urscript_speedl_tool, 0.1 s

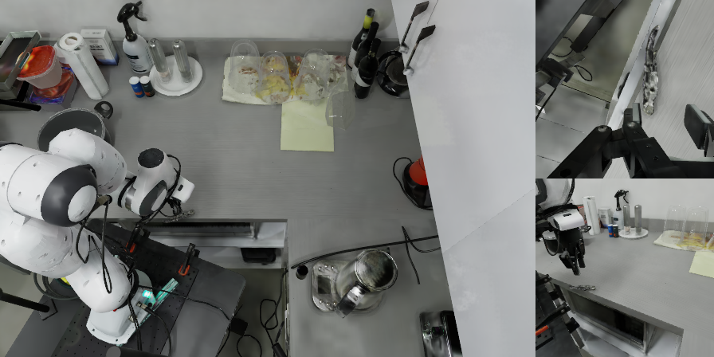R -307 1260 525, 0 100 0, -35 0 93, 44. Camera 1360, 0 89 45, 100 0 0

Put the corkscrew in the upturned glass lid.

speedl(in_tool([0.012, 0.003, 0.123, 0.03, -0.03, -0.02]), a=5)
rq_move(127)
